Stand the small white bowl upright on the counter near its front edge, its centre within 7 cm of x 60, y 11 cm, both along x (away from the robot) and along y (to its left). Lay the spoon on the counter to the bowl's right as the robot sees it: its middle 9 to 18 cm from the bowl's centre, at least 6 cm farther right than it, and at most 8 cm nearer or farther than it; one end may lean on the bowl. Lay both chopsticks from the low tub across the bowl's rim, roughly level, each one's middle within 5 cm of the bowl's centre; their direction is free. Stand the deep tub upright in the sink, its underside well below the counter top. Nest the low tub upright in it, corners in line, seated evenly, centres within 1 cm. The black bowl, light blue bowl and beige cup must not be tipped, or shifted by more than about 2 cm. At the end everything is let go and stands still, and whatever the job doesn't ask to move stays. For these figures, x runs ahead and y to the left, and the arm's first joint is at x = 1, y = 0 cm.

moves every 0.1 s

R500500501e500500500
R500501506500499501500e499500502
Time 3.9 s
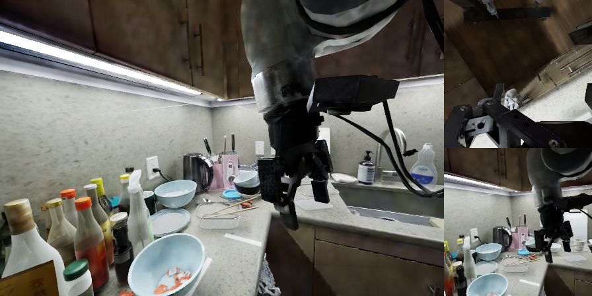C508 R530539308517598489417508445088e617441254

R499501512499497502500e497500504
R499502521499494503500e495499507
R499503532498492505500e492499510
R500504542498490506500e490499514
R501505550498488507500e488499518
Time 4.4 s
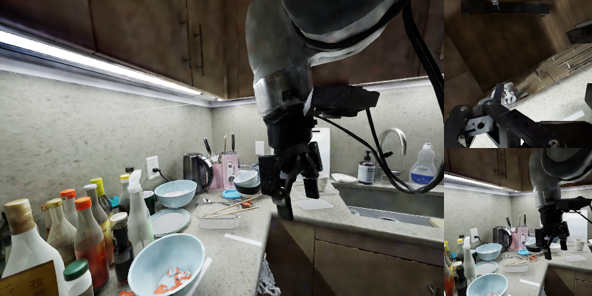C508 R530540315514598489421504438088e615441256

R502505556498487508500e487499521
R505506562499485508500e486499524
R508507567500483508500e486500526
R512508572501482508500e486501528
R517509576502481508500e486501530
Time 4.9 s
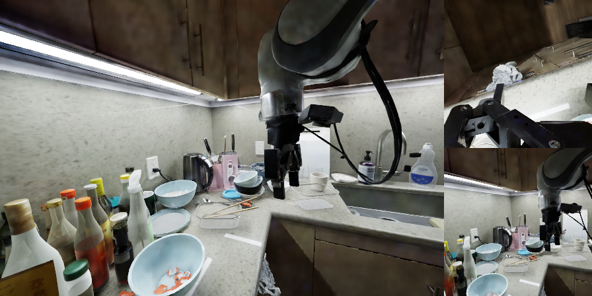C508 R534543337505599489434495425088e612441263

R523510579503481508500e487502532
R529511582504480507500e489503533
R535512583505479506500e491504535
R540513583506479506500e492505535
R546514581507479505500e494506536
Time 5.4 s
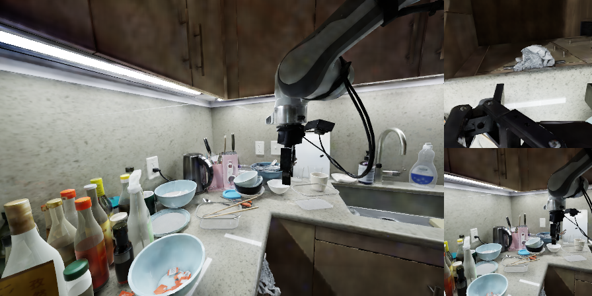C508 R547548366497600495454494411088e609442273

R551515579508479503500e496506535
R556515576508479502500e497507535
R560514573508479501500e499508534
R563514569509479499500e501508533
R565514564509480498500e503509532
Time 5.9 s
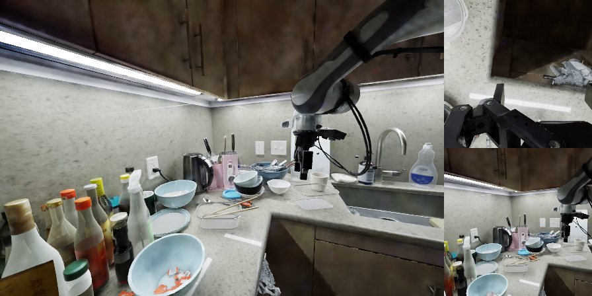C508 R570554392494600503477502403088e609444284

R565514558508481497500e505509530
R563513552508482497500e505509528
R560512546507483497500e506509526
R556511541506484496500e506509524
R552509536506486496500e506508521
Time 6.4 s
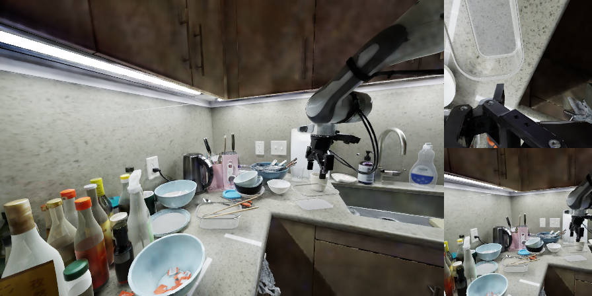C508 R594559408496599511497511401088e612447293

R547508531505488496500e505507518
R540506525505489496500e505506515
R531504520504491496500e504505512
R521502515503494497500e503504509
R512500512502496498500e501503507
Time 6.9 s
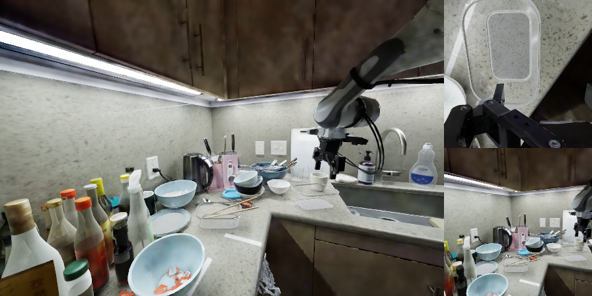C508 R606562414498599514507514401088e613448297

R506499509501497498500
R504498508501497499500
R504498507
R504499506
R504499506
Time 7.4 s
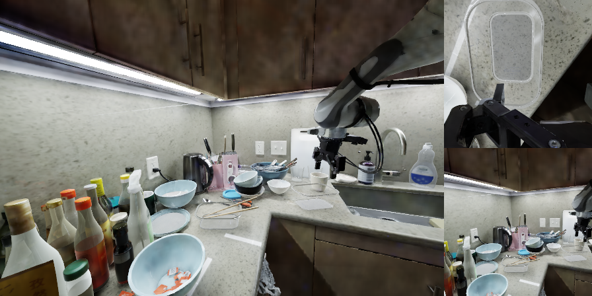C508 R607561415498599515509515402088e613448297

R503499505
R502500504
R501500502
hold
hold
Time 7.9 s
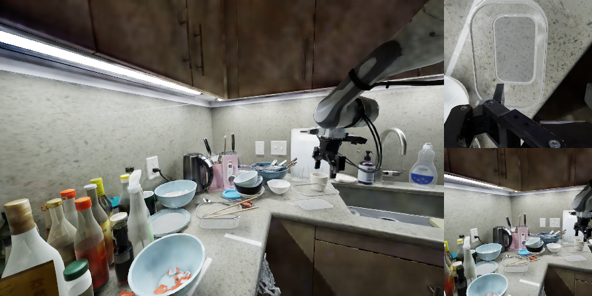C508 R607561417498599515510515402088e613449298

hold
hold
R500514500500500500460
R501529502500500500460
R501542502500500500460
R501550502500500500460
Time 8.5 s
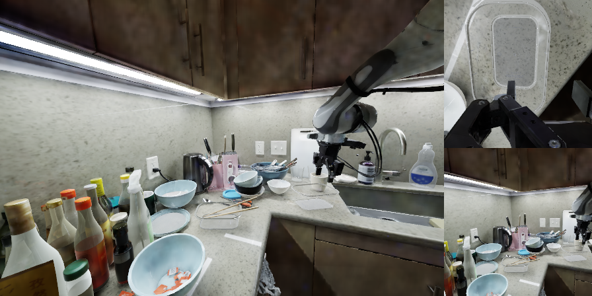C508 R608568417499599515511515402061e613451302

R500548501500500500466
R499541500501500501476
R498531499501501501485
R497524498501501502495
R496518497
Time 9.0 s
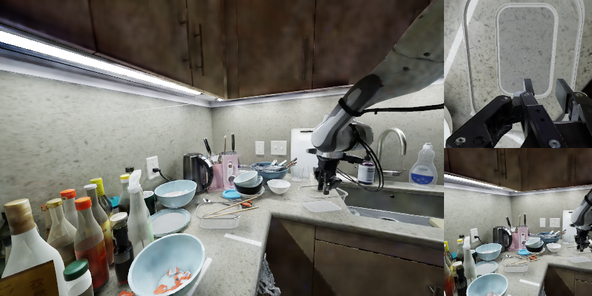C508 R609582418500599515511515402032e612455309

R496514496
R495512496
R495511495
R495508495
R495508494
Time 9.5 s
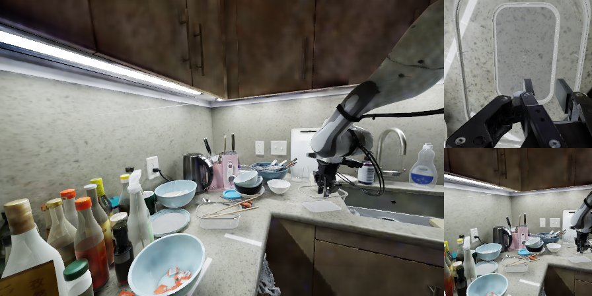C508 R609587418500599515511515402032e611457312

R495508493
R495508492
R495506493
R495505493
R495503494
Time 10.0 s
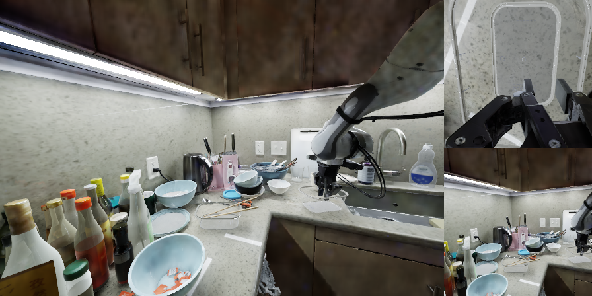C508 R609588418500599515511515402032e611457312

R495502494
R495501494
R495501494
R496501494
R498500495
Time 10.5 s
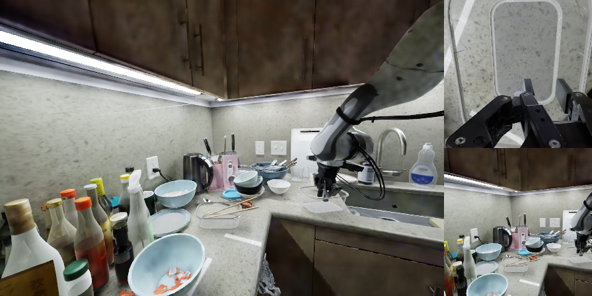C508 R608590417499599516510516402032e611457312

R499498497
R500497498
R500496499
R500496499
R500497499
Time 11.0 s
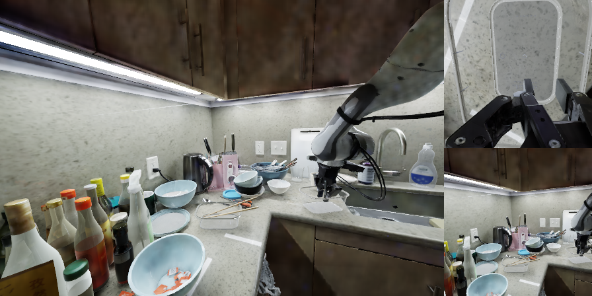C508 R608589417498599516510516402032e612457312

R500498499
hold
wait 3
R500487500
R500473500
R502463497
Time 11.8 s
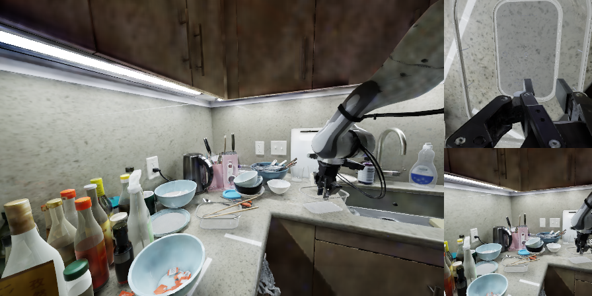C508 R608586417498599517510517402032e612456310

R506458494499499499500
R514468485498498499500
R522481476498497499500
R523503476498497498500
R519517479
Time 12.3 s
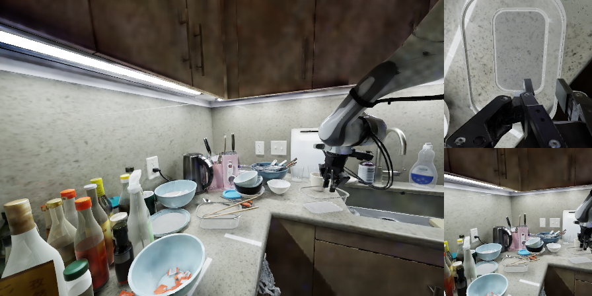C508 R612577412497599516513516402032e614451303

R512520487
R506520495
R503519501
R502518505
R502518507
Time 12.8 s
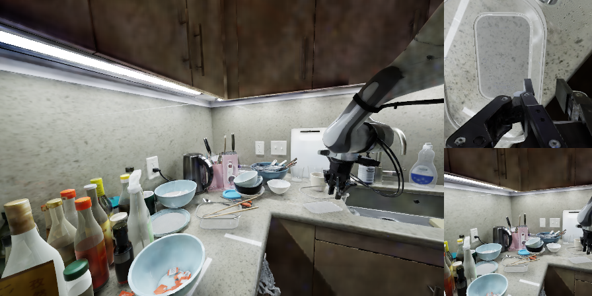C508 R614583408498599514514515402032e614451303

R501517508
R501514508
R501513507
R501513507
R500513506
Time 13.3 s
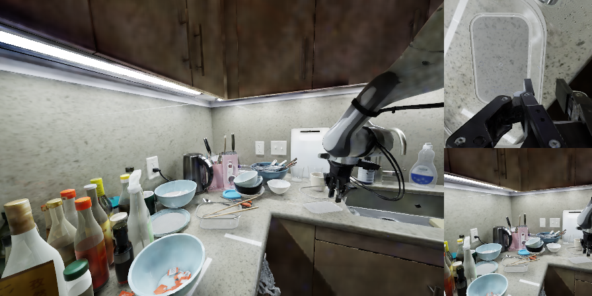C508 R614586408498599514514515402032e614452305

R500512507
R500510507
R500508507
R500506507
R500506507
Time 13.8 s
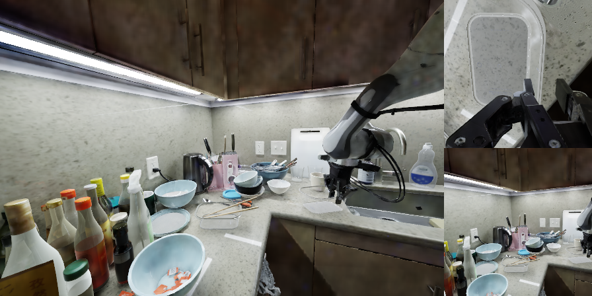C508 R614587407498599514513515402032e614453305

R500506508
R500505507
R499504506
R499502505
R499500505
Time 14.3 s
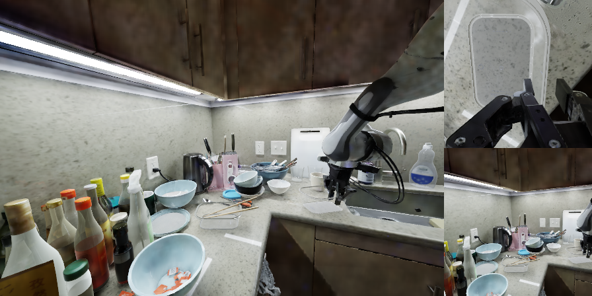C508 R614589409498599515513515402032e614454307

R499499503
hold
hold
hold
R501500498
R501500498
R501500498
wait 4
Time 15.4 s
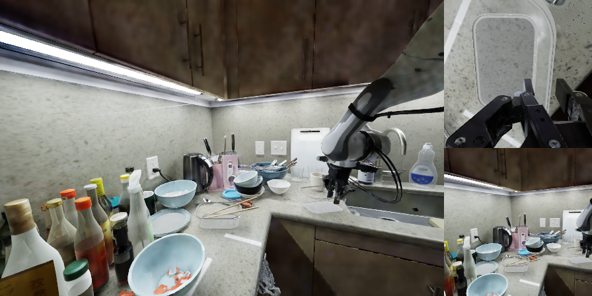C508 R614589410498599516514516402032e614454307

hold
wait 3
R500500499500500500468
R500500499500500500468
R500500499500500500471
R500499499500500500481
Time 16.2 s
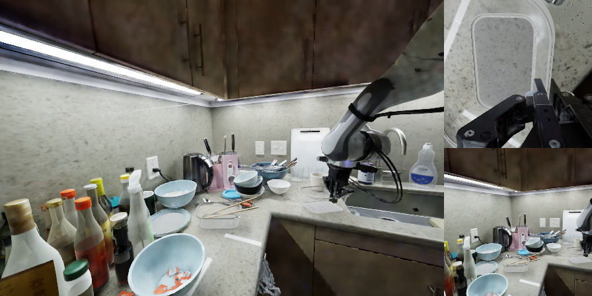C508 R614589409498599515514515402007e614454307

R500499500500500500491
hold
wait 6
R507480500
R513461501
R527459503500505500496
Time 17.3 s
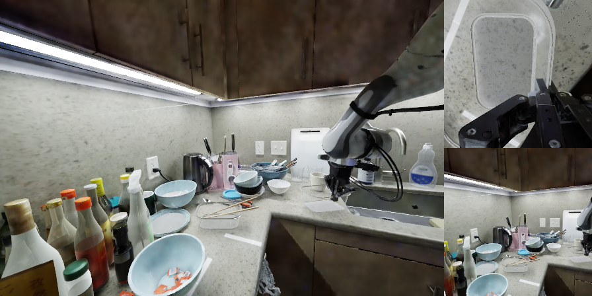C508 R616585409498599515512515402005e614453306

R538462505501509500496
R542473505501510500496
R545487505501512500496
R546496506500512500496
R543500507500512500496
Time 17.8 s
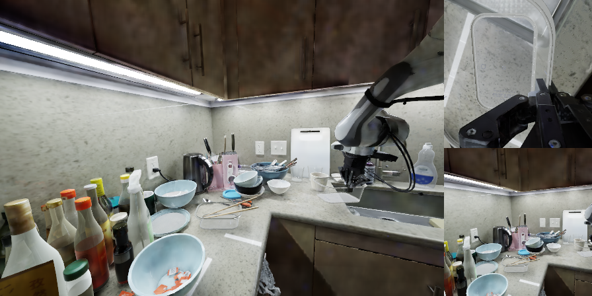C508 R632578410500599515501515401005e618451302

R543502509500512500496
R545503512500513500496
R543505513500512500496
R545506514500513500496
R547506514500513500496
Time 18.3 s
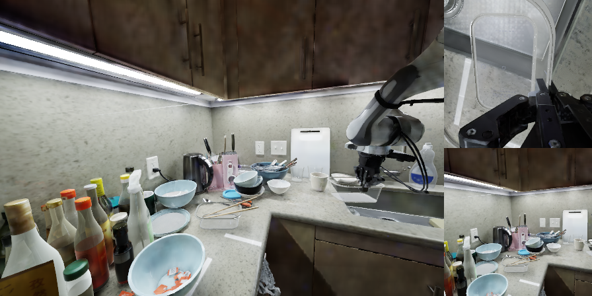C508 R648578410502599515488515402005e621452304

R545506514500512500496
R546506515501513500496
R546506515501513500496
R543506514500512500496
R532505513500509500496
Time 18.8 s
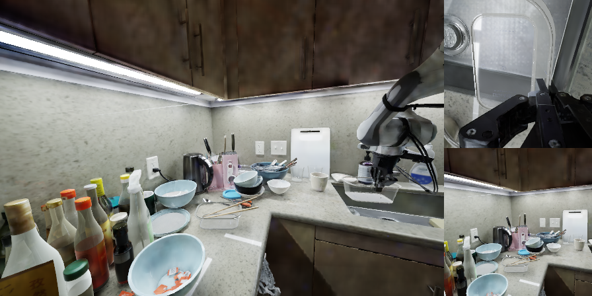C508 R665579412505599515474515405005e625455308

R527504513500508500496
R523504513500507500496
R522504512500507500496
R521504511500506500496
R519504510501506500496
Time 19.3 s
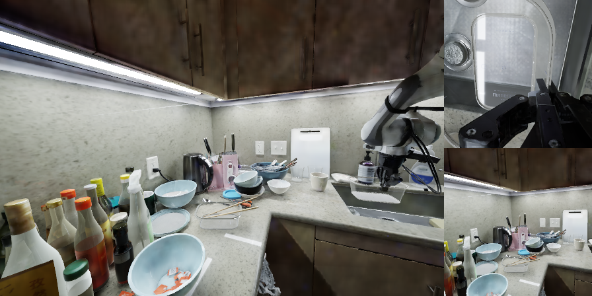C508 R672580413506599514469515406005e627457311

R517503509501505500496
R515503509500505500496
R515503509500505500496
R514503509500505500496
R513503509501504500496
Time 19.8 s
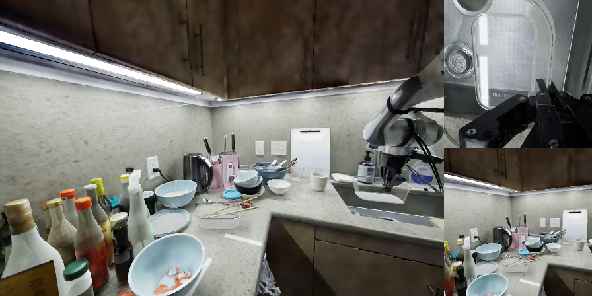C508 R676580414506599514465515408005e628458312

R510503508501503500496
R508503508
R506502508
R505502508
R505502507
R505502507
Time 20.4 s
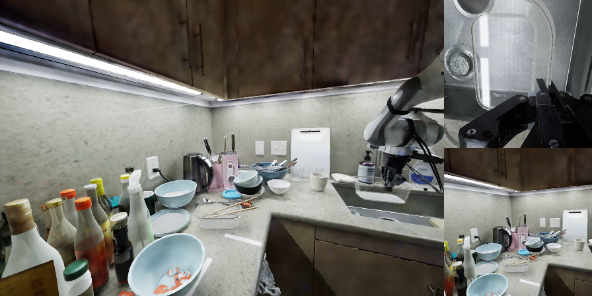C508 R678581414506599514464515408005e628459313

R505502506
R503502505
R501502503
R499501502
R498500501
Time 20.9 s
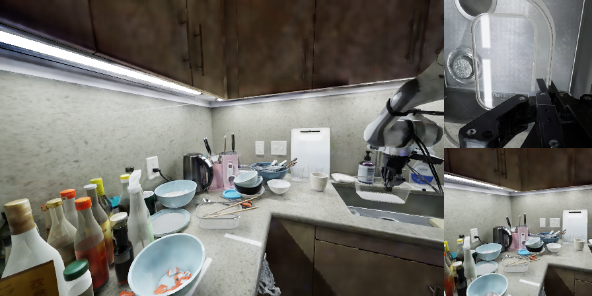C508 R679581416506599514463516408005e629460314

hold
hold
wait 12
R501514502500501500496
R503528506
R504536508
